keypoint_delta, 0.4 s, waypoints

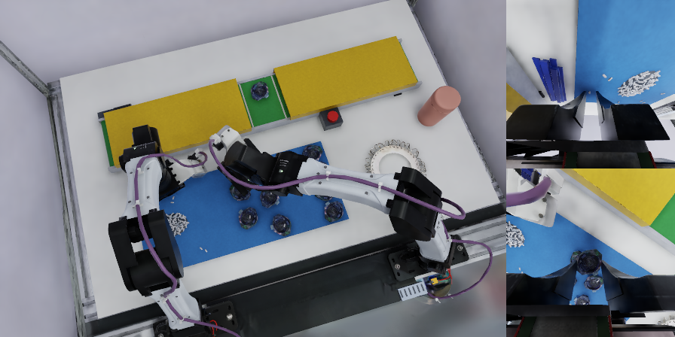R -25 980 286, -45 81 38, 67 2 74, 50. L -259 1035 238, 0 100 -3, 51 -3 -86, 20. Camera 1052, 0 96 29, 100 0 0

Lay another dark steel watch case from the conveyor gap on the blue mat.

R488482419492486466410484417 L500501502501500497497500505
